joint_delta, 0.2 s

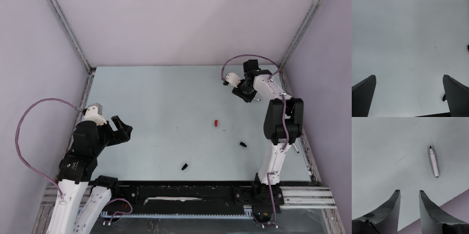R joints 3 117 94 -46 0 -58, 455 -313 98, 36 3 -93, 81 -51 29, 28. L joints -10 30 44 -43 1 -23, 201 254 250, 87 -17 -46, 1 -93 37, 91. Camera -178 5 974, 51 3 -86, 1 -100 -3

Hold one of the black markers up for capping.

R483657725321516349499
